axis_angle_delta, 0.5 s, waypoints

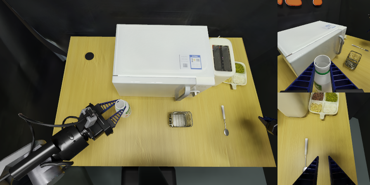R 352 -507 151, 58 -1 -82, -2 -100 0, 25. L 387 133 284, 64 -74 -21, -76 -66 0, 33. Camera 296 70 750, 28 0 -96, 0 -100 0

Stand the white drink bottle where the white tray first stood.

right position: 0.0 0.0 0.0; gripper: 2.5
left position: -1.9 -15.2 2.1; rotation: -0.02 0.00 -1.00 16.9; gripper: 3.0
